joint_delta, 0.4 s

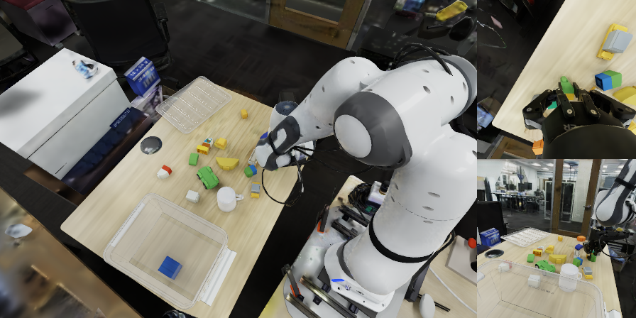R joints -17 17 -6 -148 9 165 15, 401 -185 24, 0 -1 -100, 71 71 -1, 32. Camera 203 311 939, 31 -40 -86, -79 -61 0

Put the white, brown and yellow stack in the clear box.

R563382497468453418575468
